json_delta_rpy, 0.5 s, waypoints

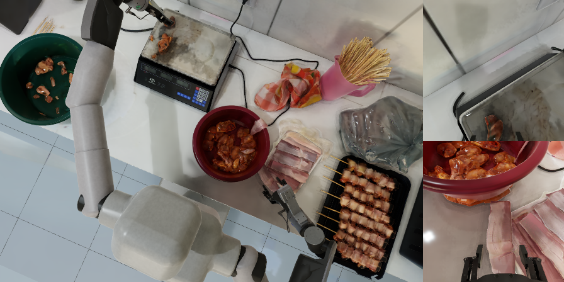R 240 -277 43, 45 56 -69, 79 -61 1, 54. L 661 335 162, 34 -26 -90, -52 -85 5, 60. Camera 190 -41 1078, 11 4 -99, 38 -93 0

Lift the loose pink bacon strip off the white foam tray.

{"right": {"position": {"x": 0.9, "y": -0.8, "z": -5.9}, "rotation": {"roll": 0.2, "pitch": -0.2, "yaw": 0.1}, "grip": 0.76}, "left": {"position": {"x": 0.1, "y": 0.1, "z": 0.5}, "rotation": {"roll": 0.2, "pitch": 0.0, "yaw": 0.2}, "grip": 0.88}}
